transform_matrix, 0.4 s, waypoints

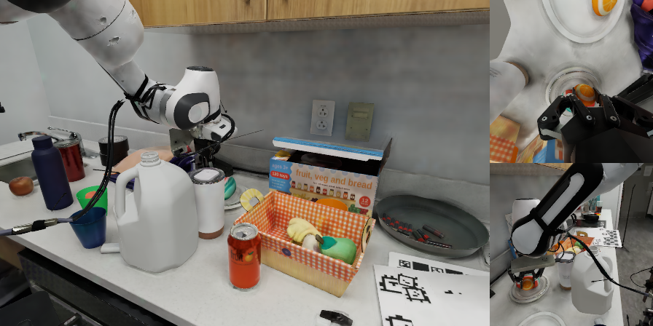R 659 303 63, 13 14 -98, 48 86 19, 46. Camera 178 -348 448, 64 67 -38, 72 -70 -1
matrix: -0.868 0.478 0.134 0.659 0.494 0.858 0.138 0.303 -0.049 0.185 -0.981 0.063; gripper: 0.046

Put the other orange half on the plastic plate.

matrix: -0.856 0.500 0.132 0.662 0.516 0.843 0.150 0.308 -0.036 0.197 -0.980 0.061; gripper: 0.006
